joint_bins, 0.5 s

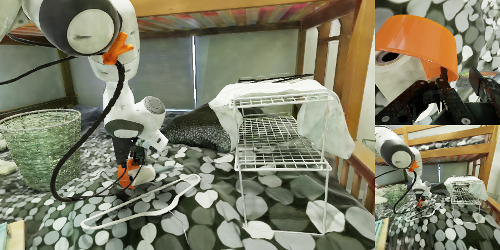R joints -23 47 52 -126 28 169 -6, 486 371 101, -4 67 -74, 14 74 66, 35. Camera 221 -488 492, 50 82 -29, 84 -54 -5

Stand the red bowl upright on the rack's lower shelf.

128 128 127 129 128 126 127 1
